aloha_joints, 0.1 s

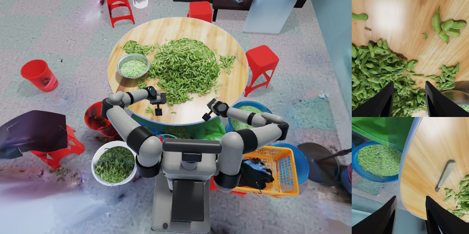R joints -54 53 -79 -107 -51 17 -62, 455 -195 116, 35 -23 -91, 68 73 8, 35. L joints -74 40 -93 -82 -55 -20 -35, 488 189 133, 37 4 -93, -12 99 0, 38. Camera -199 39 1219, 47 3 -88, 6 -100 0
[-1.285, 0.706, -1.617, -1.435, -0.956, -0.346, -0.610, 0.42, -0.944, 0.918, -1.379, -1.872, -0.892, 0.305, -1.083, 0.38]

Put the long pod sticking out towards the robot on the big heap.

done
